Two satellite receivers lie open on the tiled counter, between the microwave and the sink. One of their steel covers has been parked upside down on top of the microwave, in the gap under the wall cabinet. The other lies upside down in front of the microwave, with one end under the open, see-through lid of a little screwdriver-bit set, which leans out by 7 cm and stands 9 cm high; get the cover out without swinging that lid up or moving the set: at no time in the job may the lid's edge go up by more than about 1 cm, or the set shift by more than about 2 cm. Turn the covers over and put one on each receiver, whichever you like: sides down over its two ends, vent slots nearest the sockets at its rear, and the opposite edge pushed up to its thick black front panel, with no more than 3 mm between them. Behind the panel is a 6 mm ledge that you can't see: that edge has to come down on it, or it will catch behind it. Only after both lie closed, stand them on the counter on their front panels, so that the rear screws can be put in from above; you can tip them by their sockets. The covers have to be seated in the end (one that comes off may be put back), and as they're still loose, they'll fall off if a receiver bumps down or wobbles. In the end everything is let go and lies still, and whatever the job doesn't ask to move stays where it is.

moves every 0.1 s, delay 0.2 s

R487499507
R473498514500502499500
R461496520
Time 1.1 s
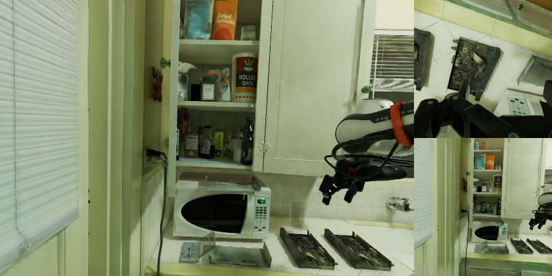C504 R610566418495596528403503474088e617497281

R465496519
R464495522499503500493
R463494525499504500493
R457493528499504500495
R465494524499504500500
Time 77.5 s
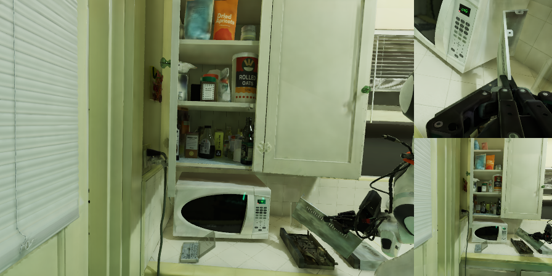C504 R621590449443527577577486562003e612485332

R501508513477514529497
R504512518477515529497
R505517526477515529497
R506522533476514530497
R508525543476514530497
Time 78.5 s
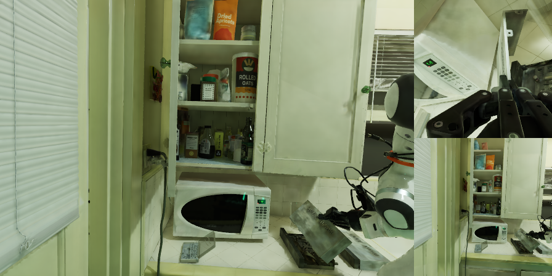C504 R623596461449532580571568519003e612487341

R506532534489506513497
R504528526493504509497
R503520519497502505497
R502513515499500503497
R501508513
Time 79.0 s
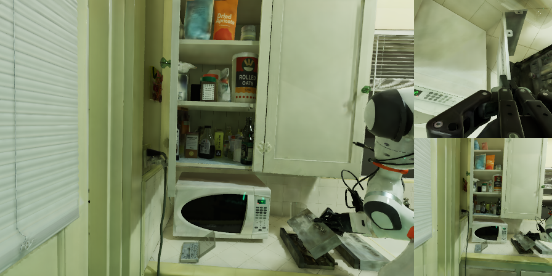C504 R625605471450535579557582499003e613491355

R500505512
R500504511
R499505510
R500506508
R500505506
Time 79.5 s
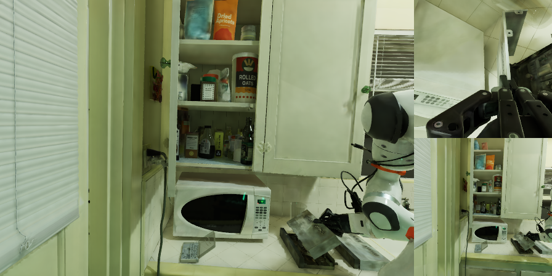C504 R625606473450535579556583499003e613493357

R502503504
R503500501
R502498500
R501497499
R500497498
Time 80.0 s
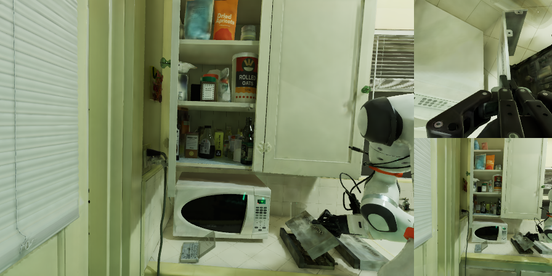C504 R625608475449535579555583500003e614494360

R499498498
R498498498
R498498498
R499498498
R499498498
R500498498
R500498498
R500499498
R500500497
R500500497
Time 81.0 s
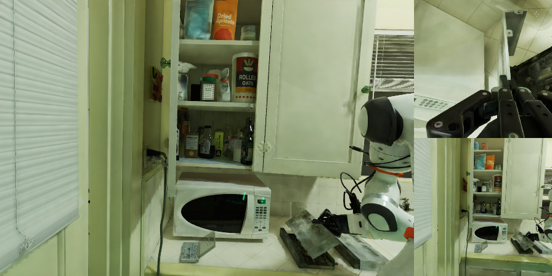C504 R625607475449534579555583500003e614494360

R500501498
hold
hold
hold
hold
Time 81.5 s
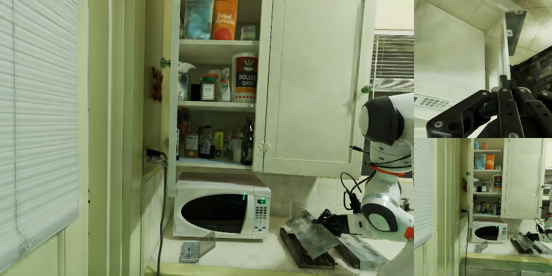C504 R625607474449534579555583500003e614494359

R499505500500501497497
R497508500500501495497
R495511500500501494497
R493512500500500494497
R492509501499500495497
R493510502499500496497
R494510502
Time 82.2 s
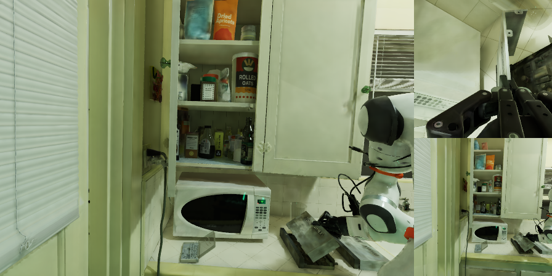C504 R624610473451536579560580500003e613494360

R495511502
R496510502
R497509503
R497508504
R497508504
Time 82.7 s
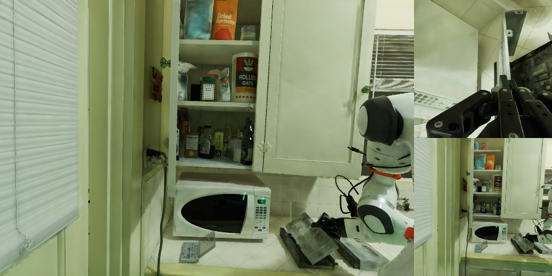C504 R623611473452537580561579500003e613494360

R497508504
R497508504
R498508504
R499506504
R501503504
R502501504
R502500503
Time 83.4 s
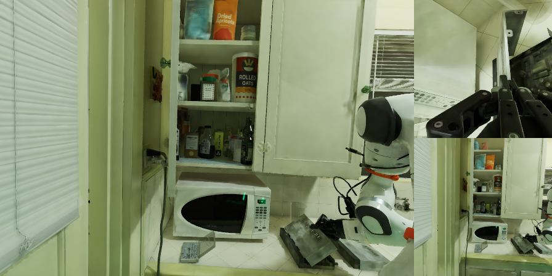C504 R622613473452538579562579500003e613494361

R501499502
hold
hold
hold
hold
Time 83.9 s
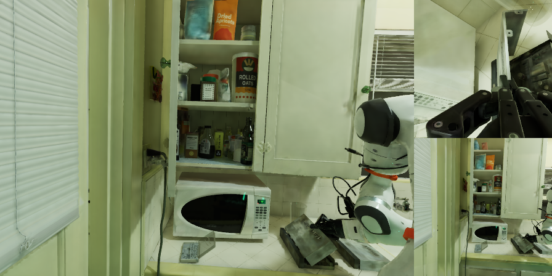C504 R623613474452538579562579500003e613495362

R499501499
R498503498
R497505498
R497506498
R497505498
R498503498
R498501498
R498501498
R498501498
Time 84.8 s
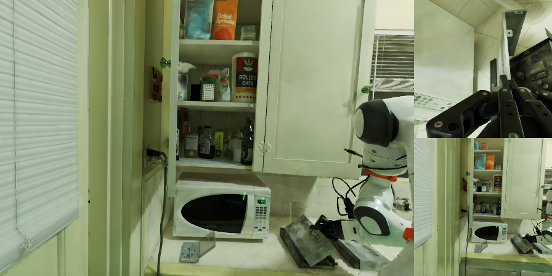C504 R622614474452538579562579499003e613495362

R498501498
R498501498
R498502498
R499502498
R499502498
R499501498
R499501498
R499501498
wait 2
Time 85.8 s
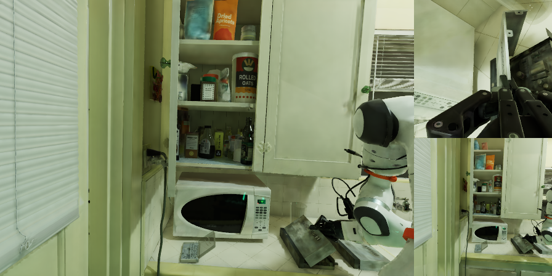C504 R622614474452538579562579500003e613495362

R500501499500500501514
R501501499500500501513
R501501499500500500530
R503499501500500500521
R505500503500500500528
R508502504500500500522
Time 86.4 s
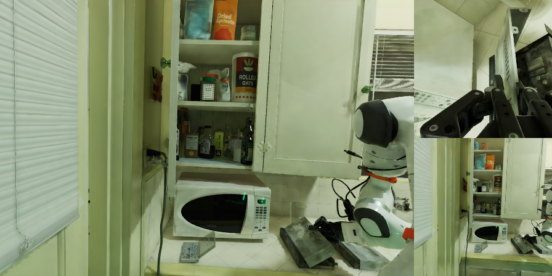C504 R622616473452538579562579499022e613496363

R512506504501500500513
R517510504
R520513505
R521513506
R518509507
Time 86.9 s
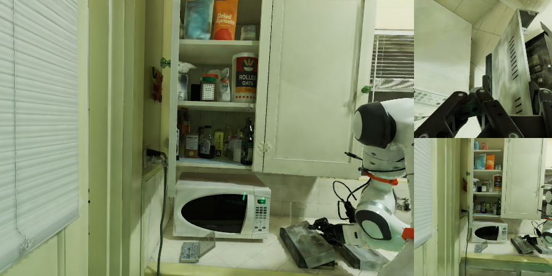C504 R623619472452538579561579499045e613497365

R516507507
R514505507
R514503507
R514503507
R514503506
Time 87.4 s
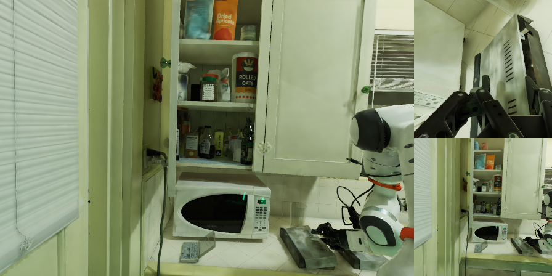C504 R626623472452538579561579499045e615499368

R512502506
R512502506
R512502505
R511502505
R510502504
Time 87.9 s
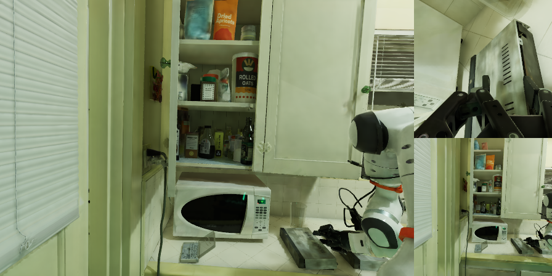C504 R629624473452537580561579500044e616501370

R508502504
R508502503
R508502503
R507502503
R504500503
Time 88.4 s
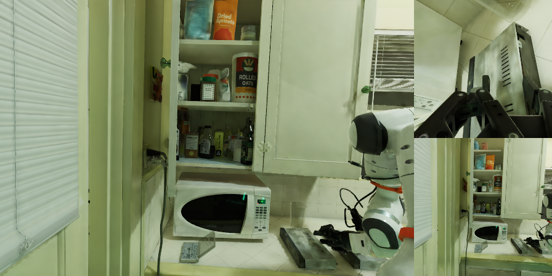C504 R630625473452537580561579500044e616501371

R501498502
R499498500
R499498499
R499499499
R499498499
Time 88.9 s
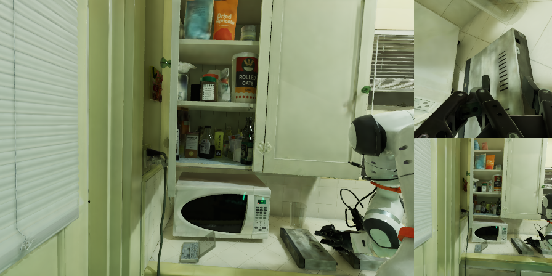C504 R631625474452538579562578500044e617502371

R500495498
R502492498
R505485495500498498500
R507478492501496495500
R508478488505487485500
R508480484509479477500
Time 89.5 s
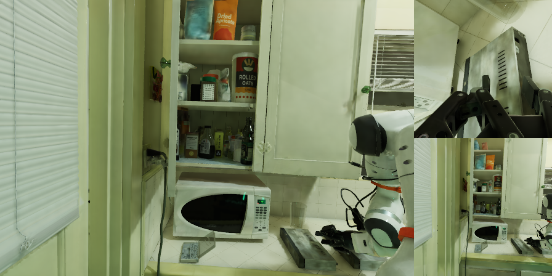C504 R632625473451539578563578501044e617502371

R507485481512473469500
R506490480514470466500
R505494480516469466500
R504497480517467466500
R503501479518466467495
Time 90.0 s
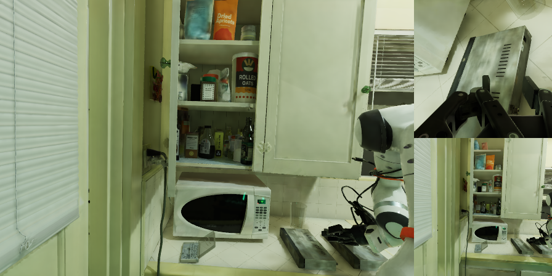C504 R636620466442549565580551532044e618499367

R503504478518465468495
R503507476518463471491
R503509475519462472494
R503512474519460474490
R503514474519459476494
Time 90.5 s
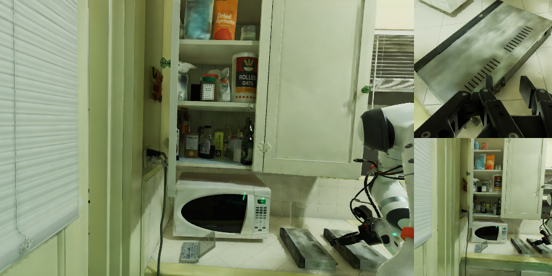C504 R638623457438561549567510573034e618498365

R502515476518460478491
R503516478517462480495
R503515482515467483493
R503514485513472485500
R503510491510479489500
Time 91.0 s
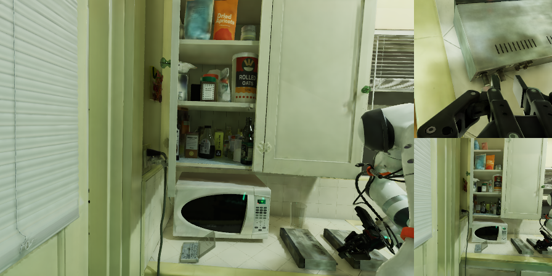C504 R639628447437570532529482594023e618498365

R503508495508485491500
R502505499506491494500
R502504502504495495500
R501504503503497496500
R500503503502498497500
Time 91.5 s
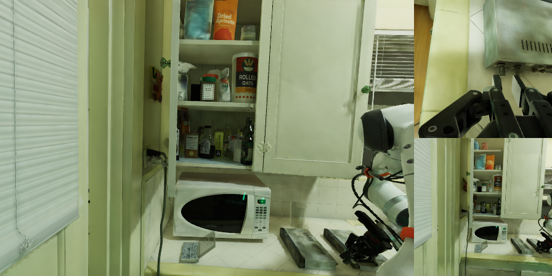C504 R639630443437574525506472596020e618498366

R500503503502498497500
R500503503502498497500
R499503503502498498500
R499502502
hold
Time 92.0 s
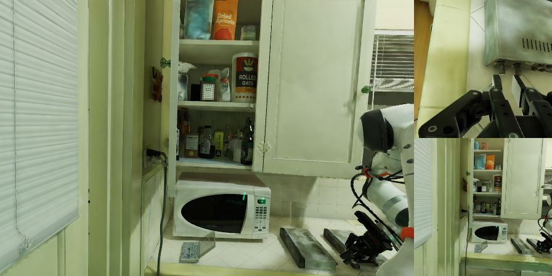C504 R640631444439575525503470595020e618499366

hold
hold
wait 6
R494501502
R490502503
R486503503
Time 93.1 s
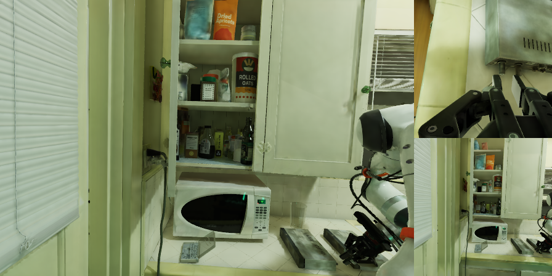C504 R640631444439575526502469595020e618499366

R485504502
R488504501
R489504500
R489503500
R490503500
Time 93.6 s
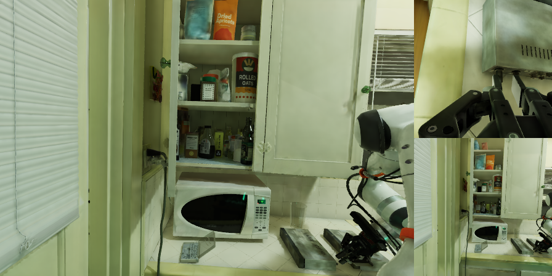C504 R636632445439575526502469595020e617499367

R490502499
R490501499
R492500499
R493500499
R494499499
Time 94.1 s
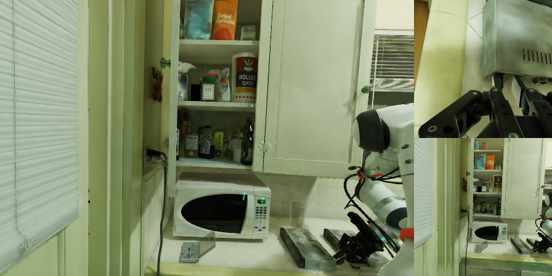C504 R634633445439575525502469595020e616499367

R495499499
R495499498
R495499498
R495498498
R497497499
R498496499
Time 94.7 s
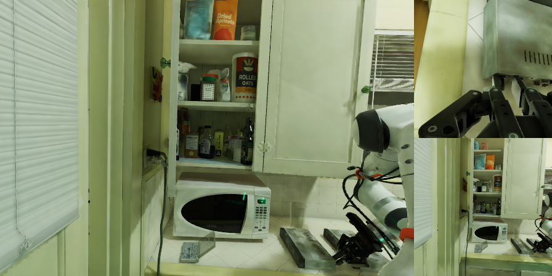C504 R633634445439575525502470595020e616499367

R498496499
R499496499
R499497500
hold
hold
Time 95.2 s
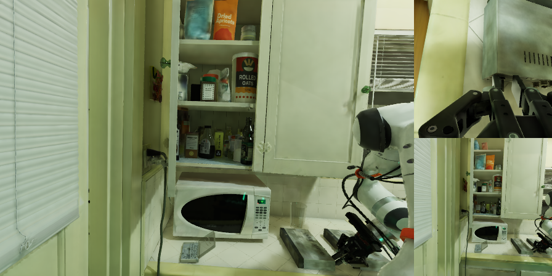C504 R633633445439575526502469595020e616498366

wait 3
R503505499
R504508499499501500500
R506511499
R507513500
R505515501
R503516503500501499500
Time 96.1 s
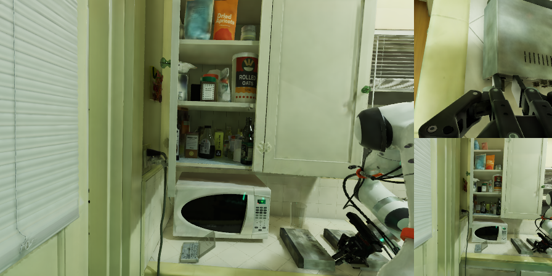C504 R633633445439575526503469595020e616498366

R502516504
R503514504
R504511503
R505509503
R505508503
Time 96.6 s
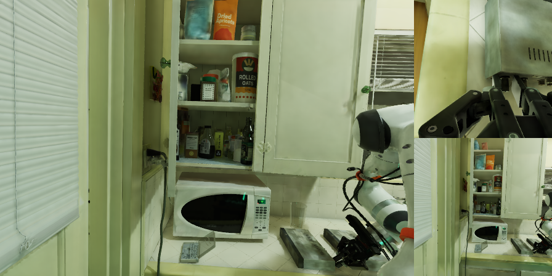C504 R633636445439575527506470595020e616499367

R505508503
R505508503
R504507503
R504506503
R503503503
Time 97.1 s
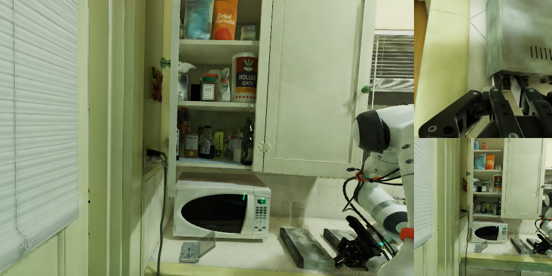C504 R633637445439575527505470595020e616500368

R502501503
hold
hold
hold
R499499499
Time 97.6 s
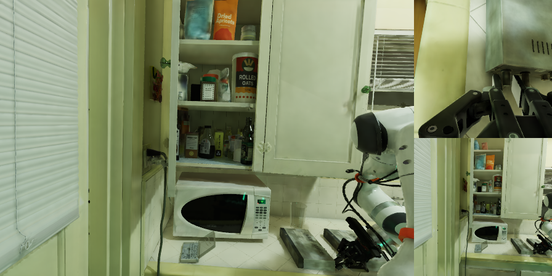C504 R634638446440575527504469595020e617501369

R499499499
R499499499
R499499499
R499499499
R499499499
R499499499
R499499499
R499499499
R499499499
R499499499
R499499499
R499499499499500500480
R499499499499500500480
R499499499499500500483
R499499499499500500489
R499499499499500500489
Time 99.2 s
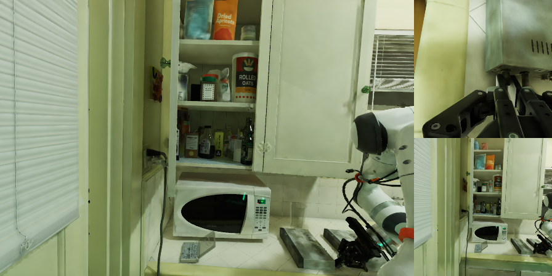C504 R634638446440575527504469595011e617501369

R499499499499500500489
R499499499
R499499499
R499499499
hold
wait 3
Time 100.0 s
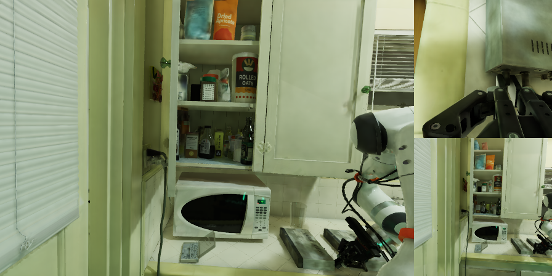C504 R634638446440575527504470595011e616501369

hold
hold
hold
hold
hold
